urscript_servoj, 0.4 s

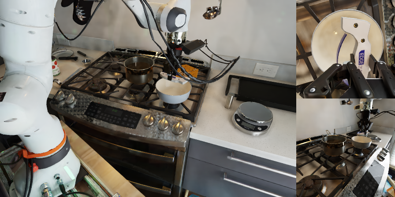R joints -37 20 35 -113 -14 124 -91, 580 -45 170, -9 -1 -100, -99 -11 9, 31. Camera -78 -522 640, 58 56 -60, 69 -73 -2
servoj([-0.6501, 0.3468, 0.6189, -1.9639, -0.2371, 2.1633, -1.5966])
rq_move(164)

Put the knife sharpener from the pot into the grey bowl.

servoj([-0.5981, 0.4774, 0.5634, -1.9855, -0.3336, 2.2926, -1.5247])
rq_move(255)
